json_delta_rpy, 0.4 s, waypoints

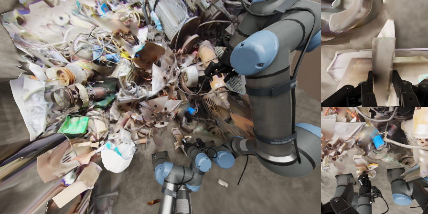R 490 -115 437, -45 6 -89, -14 -99 0, 88. L 131 11 81, 10 1 -100, -94 -32 -10, 31. Camera 385 222 913, 7 -10 -99, -18 -98 9

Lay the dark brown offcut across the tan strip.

{"right": {"position": {"x": -0.1, "y": 0.1, "z": -0.1}}, "left": {"rotation": {"roll": 0.0, "pitch": 0.1, "yaw": 0.1}, "grip": 0.51}}
